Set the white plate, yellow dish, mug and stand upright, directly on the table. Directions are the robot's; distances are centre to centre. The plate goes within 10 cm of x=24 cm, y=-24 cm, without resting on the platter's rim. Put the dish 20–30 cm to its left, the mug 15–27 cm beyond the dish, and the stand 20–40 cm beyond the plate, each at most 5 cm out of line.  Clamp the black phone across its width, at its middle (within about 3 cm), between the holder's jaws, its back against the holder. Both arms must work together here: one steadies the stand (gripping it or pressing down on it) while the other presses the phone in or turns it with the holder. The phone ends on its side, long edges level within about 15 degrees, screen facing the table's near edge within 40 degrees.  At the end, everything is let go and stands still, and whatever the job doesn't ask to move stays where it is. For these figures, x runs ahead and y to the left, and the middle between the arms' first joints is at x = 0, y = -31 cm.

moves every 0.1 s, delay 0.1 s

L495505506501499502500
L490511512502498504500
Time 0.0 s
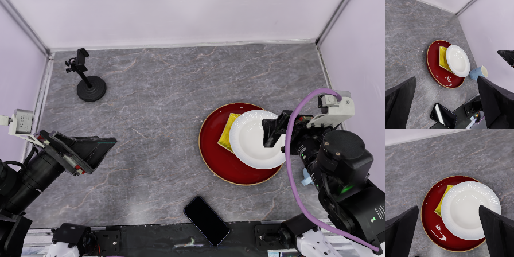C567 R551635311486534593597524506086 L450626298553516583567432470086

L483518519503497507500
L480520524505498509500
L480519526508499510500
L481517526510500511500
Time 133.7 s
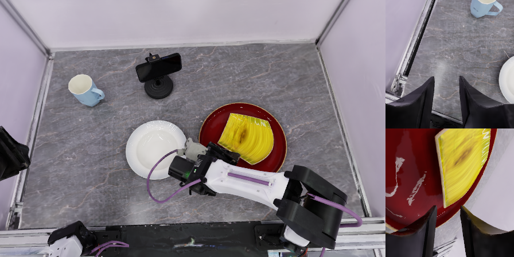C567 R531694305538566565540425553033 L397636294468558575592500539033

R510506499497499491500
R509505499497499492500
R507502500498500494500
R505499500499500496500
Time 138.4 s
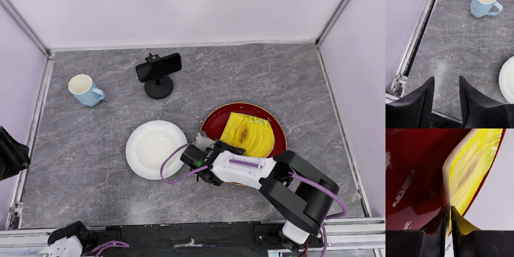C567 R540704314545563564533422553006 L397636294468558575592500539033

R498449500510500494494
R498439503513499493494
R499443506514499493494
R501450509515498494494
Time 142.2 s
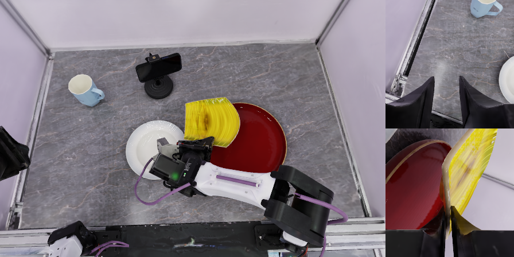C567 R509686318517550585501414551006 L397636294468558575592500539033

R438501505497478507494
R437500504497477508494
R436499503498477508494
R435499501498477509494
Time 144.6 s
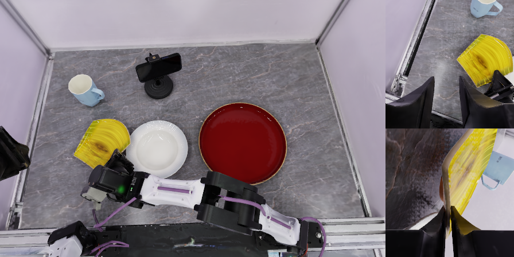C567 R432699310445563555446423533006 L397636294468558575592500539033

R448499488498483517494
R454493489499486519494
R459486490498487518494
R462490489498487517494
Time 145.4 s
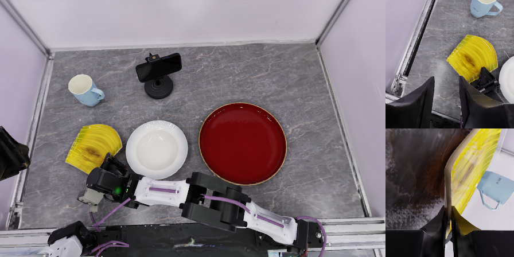C567 R425706310439559553448420530006 L397636294468558575592500539033

R470500486497487512494
R472502485496488511494
R473503485496488510494
R474502484496487509494
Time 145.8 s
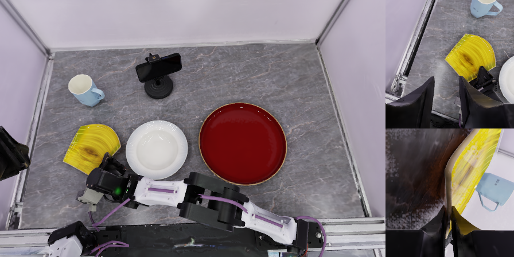C567 R424707310438557554451418529006 L397636294468558575592500539033

R476502484496487508494
R477501484495487508494
R477501484495487508494
R477501484495487508494
R477501484495487508494
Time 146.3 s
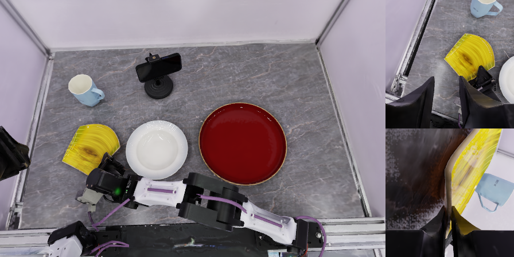C567 R423707311437556554451417529006 L397636294468558575592500539033

R478501485495488507494
R481500485496489506494
R484499487496490505494
R486499488496491504494
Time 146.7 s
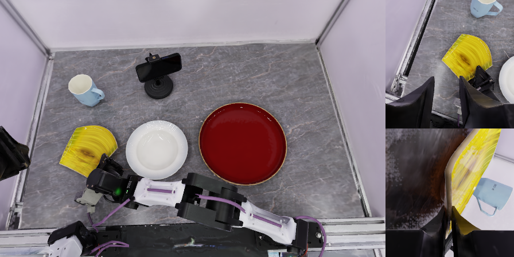C567 R420708309433554551453416527006 L397636294468558575592500539033

R489499490497493504494
R492499492497495503494
R495499494497497502494
R498500497
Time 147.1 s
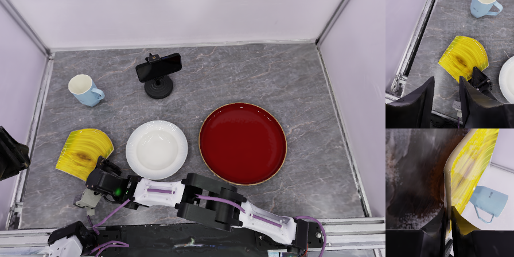C567 R418708307429554545453416526006 L397636294468558575592500539033

hold
hold
hold
hold
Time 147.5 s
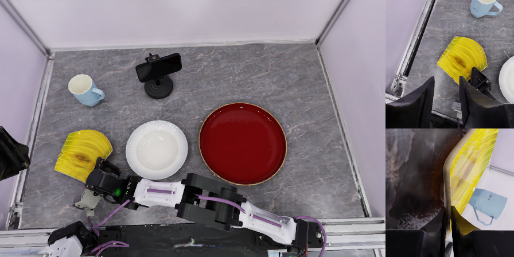C567 R417708306428554544453416526006 L397636294468558575592500539033

R502498501499501500535
R502496500499501500535
R502494501500501500530
R505495501500501497500
R511490498500501497500
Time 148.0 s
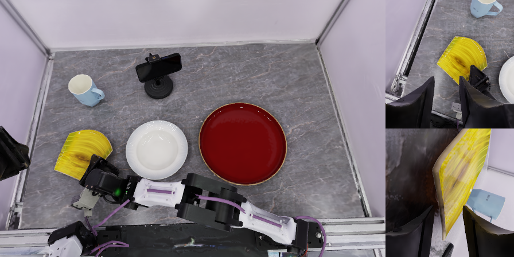C567 R416706306426552544456414527040 L397636294468558575592500539033

R516483494500501497500
R523477490500501496500
R528471489501502497500
R532464493501502497500
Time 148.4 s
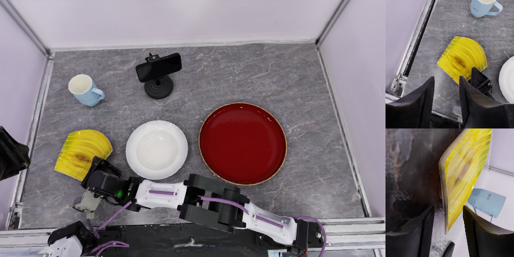C567 R420704303427553542454415528040 L397636294468558575592500539033

R537462498501503497500
R541462504501503496500
R545464508501503495500
R547467510500503493500
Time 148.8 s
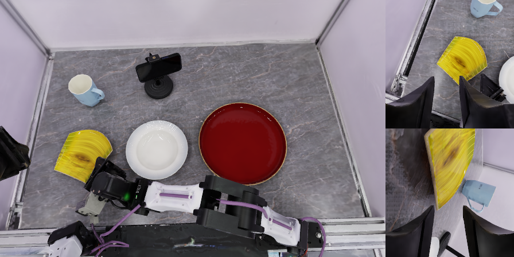C567 R427693300425552541455415528040 L397636294468558575592500539033

R549471512500503492500
R551473514500503492500
R552475512500503491500
R552477510500502490500
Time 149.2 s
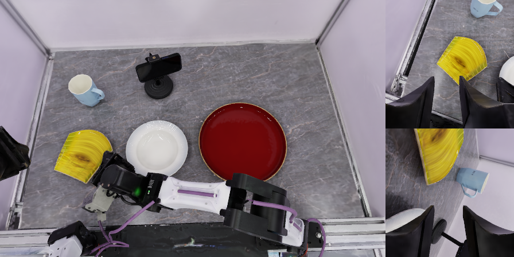C567 R437682303426553541455416530040 L397636294468558575592500539033

R551477509500501490500
R541487507500501490500
R531498507501501491500
R522507505501501491500
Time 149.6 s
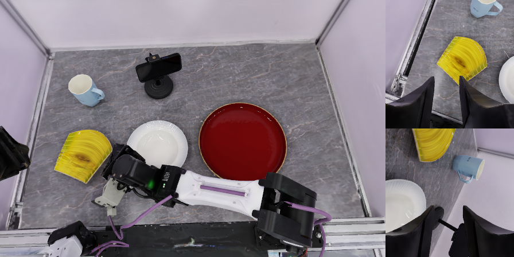C567 R445673304426554541456416531040 L397636294468558575592500539033

R519514504501501490500
R519512504501501491500
R518510505502502492500
R516508505502502493500
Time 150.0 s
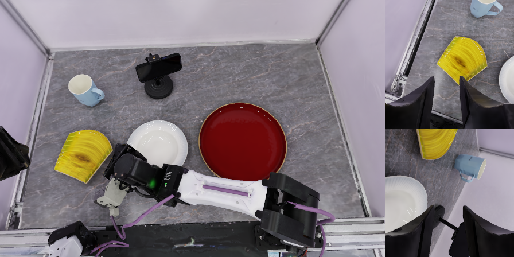C567 R447676304429558540451418531040 L397636294468558575592500539033

R511501506502502496500
R506495504
R503493503
R501495502
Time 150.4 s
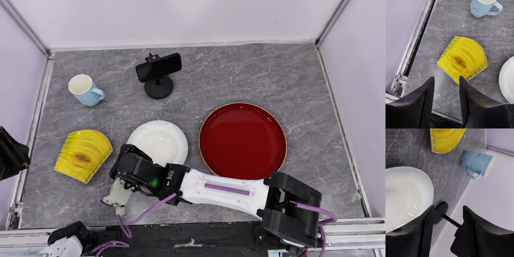C567 R450677305431560541449420530040 L397636294468558575592500539033

hold
R499502500
R499503500
R499502500
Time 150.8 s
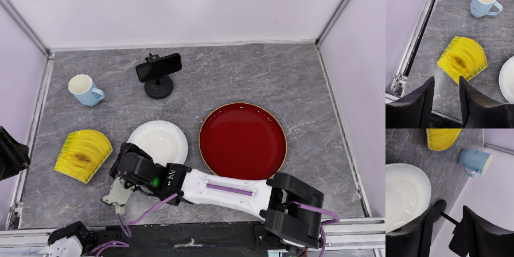C567 R450676305431559542449419530040 L397636294468558575592500539033

R499502500
R499502500
R499502500
R499502500
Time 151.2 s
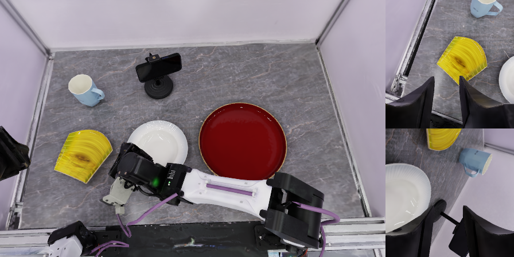C567 R450676305431559542449419530040 L397636294468558575592500539033

R499502500
R499502500
R499502500
R499502500
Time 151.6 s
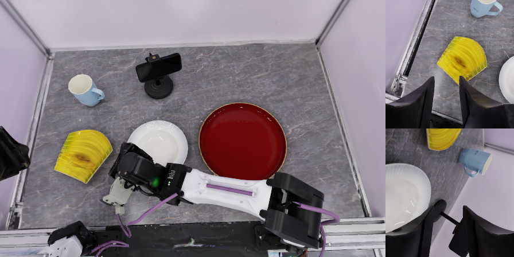C567 R450676305431559542449419530040 L397636294468558575592500539033

R499502500
R499502500
R499502500
R499502500
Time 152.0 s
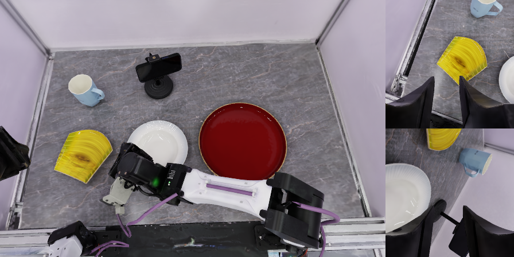C567 R450676305431559542449419530040 L397636294468558575592500539033

done
